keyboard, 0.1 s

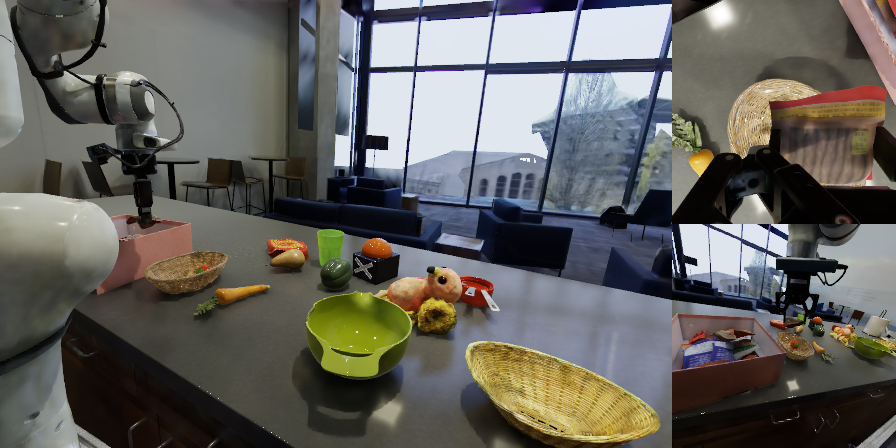R -472 202 801, 8 99 -14, -57 16 80, 69. Camera 382, 1 23 97, 100 -4 0

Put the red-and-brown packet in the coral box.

> a12 w1 k1 q3 x1
